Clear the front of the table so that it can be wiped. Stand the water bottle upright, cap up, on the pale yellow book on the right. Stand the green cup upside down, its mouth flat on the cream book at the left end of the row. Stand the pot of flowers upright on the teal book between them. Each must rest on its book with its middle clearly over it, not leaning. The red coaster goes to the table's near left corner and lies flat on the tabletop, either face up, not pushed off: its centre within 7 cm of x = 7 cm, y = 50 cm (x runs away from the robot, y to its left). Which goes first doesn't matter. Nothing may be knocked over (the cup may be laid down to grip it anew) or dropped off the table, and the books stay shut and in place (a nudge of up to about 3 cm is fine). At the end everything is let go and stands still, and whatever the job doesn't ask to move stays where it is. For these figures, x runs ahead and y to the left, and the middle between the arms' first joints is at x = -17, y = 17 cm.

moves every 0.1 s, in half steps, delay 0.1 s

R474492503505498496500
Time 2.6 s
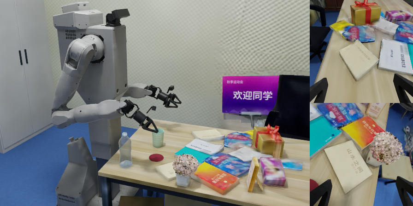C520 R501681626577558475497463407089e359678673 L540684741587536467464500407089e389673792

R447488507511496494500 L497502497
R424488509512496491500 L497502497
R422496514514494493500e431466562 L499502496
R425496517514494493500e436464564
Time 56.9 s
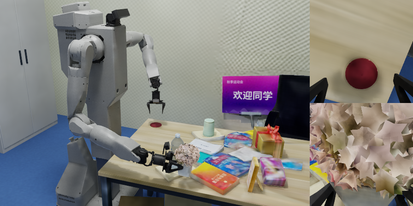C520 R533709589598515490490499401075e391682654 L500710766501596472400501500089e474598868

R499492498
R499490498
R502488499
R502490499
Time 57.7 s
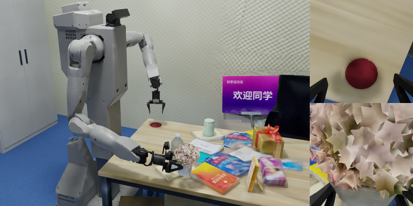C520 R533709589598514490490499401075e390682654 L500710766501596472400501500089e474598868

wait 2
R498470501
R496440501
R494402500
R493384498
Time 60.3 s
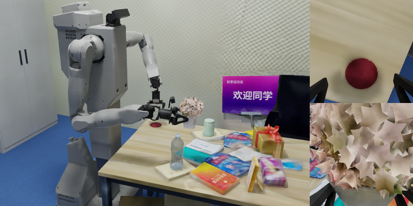C520 R543662635599514495496499400075e390684671 L500710766501596472400501500089e474598868

R515526546
R517538541499500503500
R521550556e498500505
R516536549e497500497
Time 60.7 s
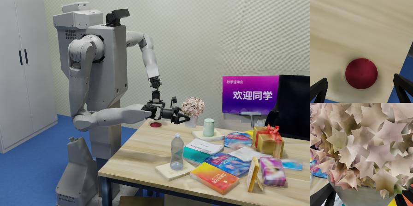C520 R547667645599514497497499400075e390684675 L500710766501596472400501500089e474598868

R512546532
R510554516499500498500
R514572527
R509558524
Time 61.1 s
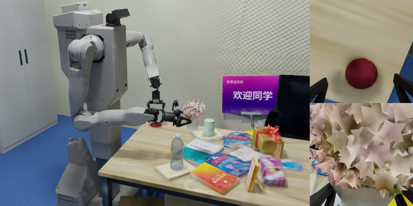C520 R549675651599512498498500400075e390684675 L500710766501596472400501500089e474598868

R509554520e499500492
R509558512e501500485
R510576505
R506560504
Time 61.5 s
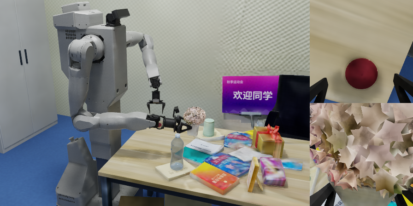C520 R551687656599513500500500400075e390684675 L500710766501596472400501500089e474598868

R507556502
R509554501
R509572501
R506558504e510500488
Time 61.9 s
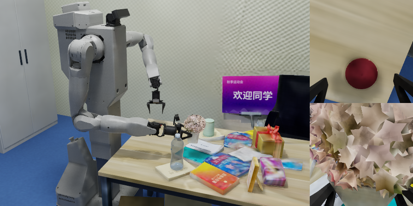C520 R552699655599513499499500400075e390684674 L500710766501596472400501500089e474598868

R506552504e510500486
R510544503
R510548498
R506532500
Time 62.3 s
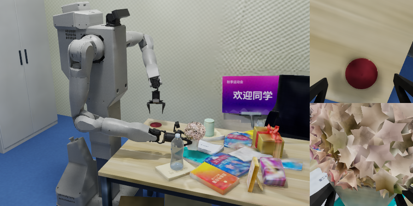C520 R552711656599514500500500400075e392684673 L500710766501596472400501500089e474598868

R504524500
R505520502
R506524504
R504522505
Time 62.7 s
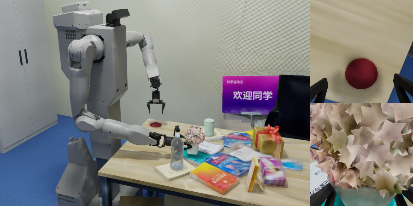C520 R552716656599514500500500400075e393684672 L500710766501596472400501500089e474598868

R506516504e507500489
R506512504e508500486
R507510502
R504512499
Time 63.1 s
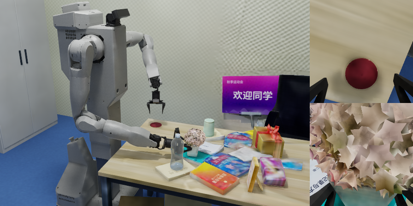C520 R552719656599514499499500400075e394684671 L500710766501596472400501500089e474598868

R503516501
R503514501
R503510501
R501510502
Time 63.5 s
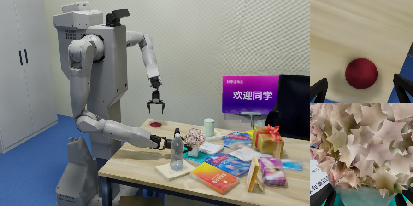C520 R553719656599512499499500400075e395684671 L500710766501596472400501500089e474598868

R500510504
R499510503
R499510503
R500508500
R500506500
R498506501
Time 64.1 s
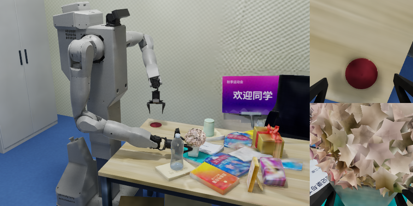C520 R553719656599512499499500400075e395684671 L500710766501596472400501500089e474598868

R498506501
R498506501
R498504501
R498504501
hold
R500502500499498503516
R500502500500498500516
R500498500499500498511
R502490499
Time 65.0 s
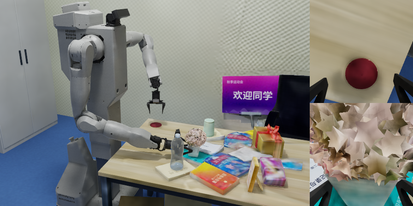C520 R553722656599515500500500400089e395684670 L500710766501596472400501500089e474598868

R503490501
R502494499
R500494500
R473494501
R447494500
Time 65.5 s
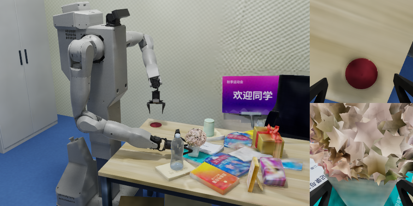C520 R553721656599514500500500400089e394684670 L500710766501596472400501500089e474598868

R422502501
R411508503
R415508500
R417476501502500510500
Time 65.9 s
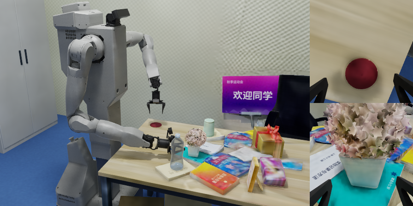C520 R540719657599513500500499400089e382683671 L500710766501596472400501500089e474598868

R416448499501500515500
R423416500500500517500
R430412500501500519500
R437410502501500521500
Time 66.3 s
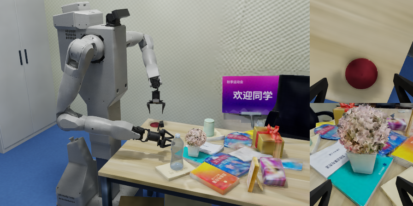C520 R525708656597523500500499400089e366680670 L500710766501596472400501500089e474598868

R439406501501500519500e445482507
R460444500500500513500e467488510
R484482502
R495512504
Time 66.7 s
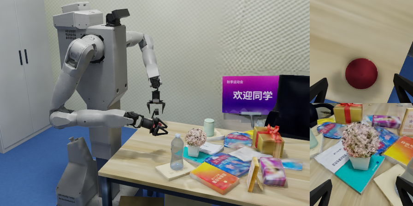C520 R516692655595533499499499400089e357677670 L500710766501596472400501500089e474598868

R499510503
R499504503
R501504502
R501504502
hold
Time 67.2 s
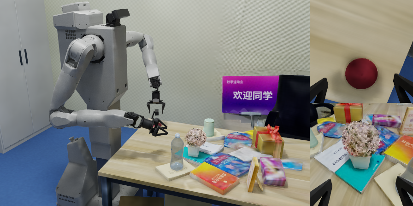C520 R516693655594533499499499400089e356677670 L500710766501596472400501500089e474598868

hold
hold
hold
hold
